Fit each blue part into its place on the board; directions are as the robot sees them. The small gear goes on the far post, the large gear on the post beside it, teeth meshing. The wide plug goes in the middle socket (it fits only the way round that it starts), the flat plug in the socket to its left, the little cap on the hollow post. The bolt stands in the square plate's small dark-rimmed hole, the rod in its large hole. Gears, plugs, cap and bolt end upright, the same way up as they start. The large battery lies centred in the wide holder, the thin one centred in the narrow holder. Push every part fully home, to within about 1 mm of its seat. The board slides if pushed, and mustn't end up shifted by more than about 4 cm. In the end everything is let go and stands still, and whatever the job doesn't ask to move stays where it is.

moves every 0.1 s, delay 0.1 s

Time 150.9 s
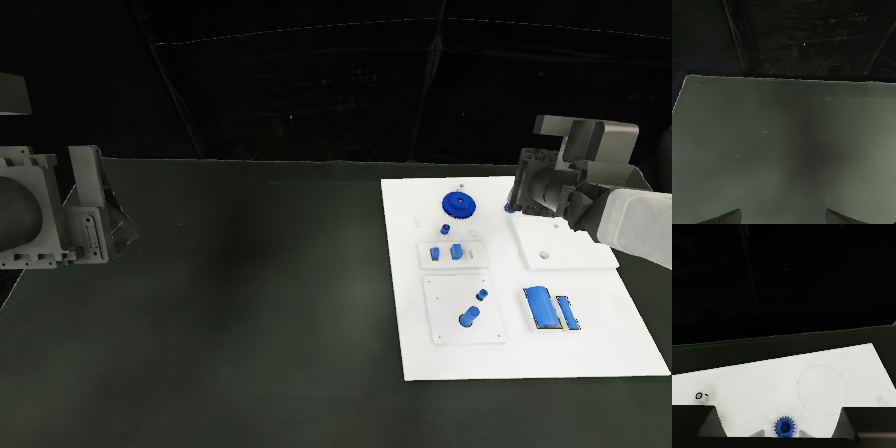C556 R584623345514563577599500483030 L436577301502567575600498499073

R501504500
R502504500
R502503500
R502501501
R501498502
R500497503
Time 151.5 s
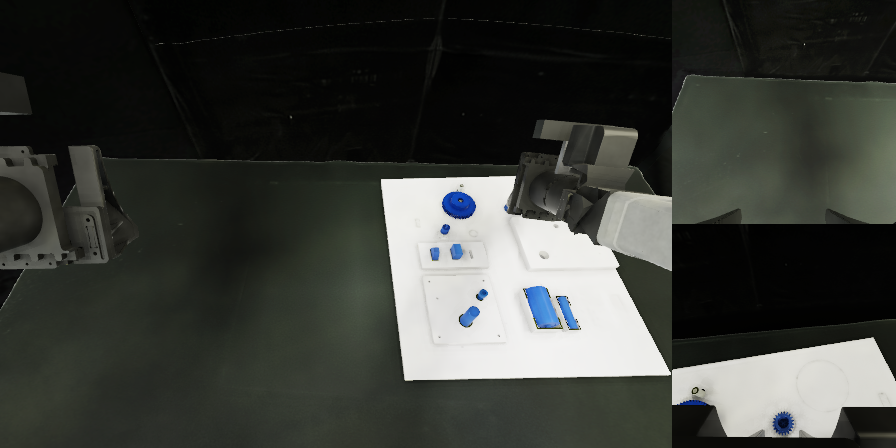C556 R585624344513564576599500483030 L436577301502567575600498499073

R500497502
R500498501
hold
hold
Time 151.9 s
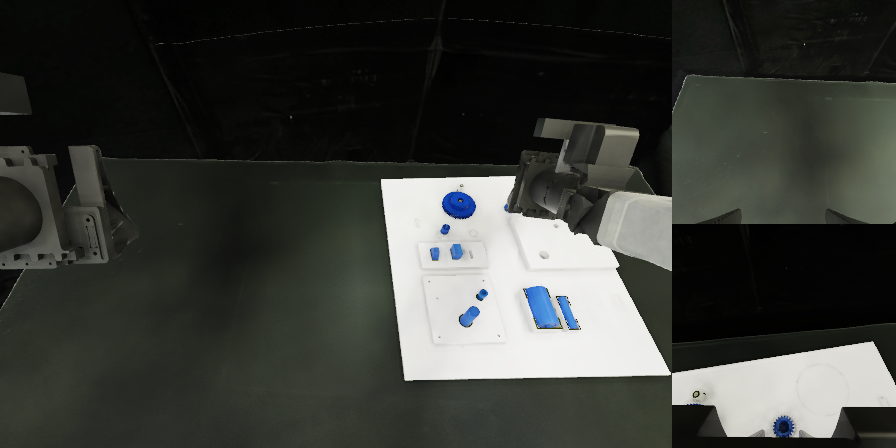C556 R585623345513563577599500483030 L436577301502567575600498499073

hold
R501500505
R502499510501501500500
R503500514
R504498518
R504493516
R503494511
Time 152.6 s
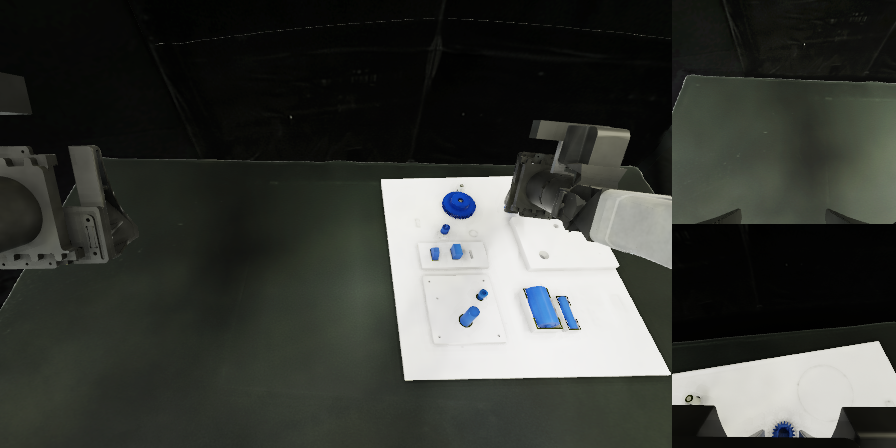C556 R585626347513563576599500483030 L436577301502567575600498499073

R502497506501501500500
R502500504500501500500
R502503502
R502504502499501500500
